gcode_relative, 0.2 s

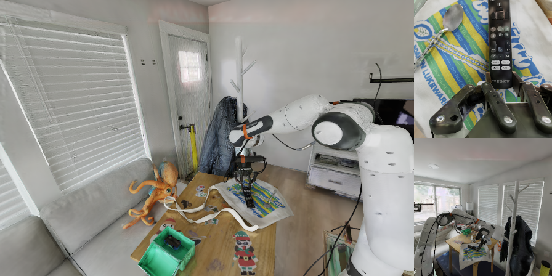R 490 -146 27, -23 42 -88, 87 49 0, 37. Camera 256 576 618, 50 -78 -36, -85 -52 -6

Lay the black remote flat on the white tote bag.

G91 G1 X1.0 Y-0.7 Z-0.7 A-0.1 B-0.2 C0.0 S54.7
